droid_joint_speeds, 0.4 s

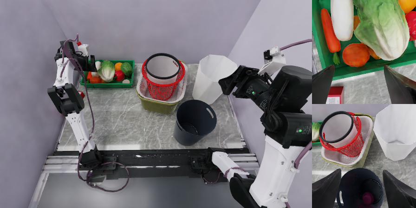R joints -6 56 102 -66 -13 11, 210 -280 467, 94 14 -31, 7 -97 -24, 73. L joints 15 136 133 -49 19 18, 565 423 161, 65 -16 -75, -18 -98 6, 87. Camera -124 6 864, 51 -2 -86, -1 -100 2

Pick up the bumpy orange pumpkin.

[0.00, 0.00, 0.00, 0.00, 0.00, 0.00, 0.17, 0.01, 0.04, 0.07, -0.03, 0.01, -0.01, 0.02]
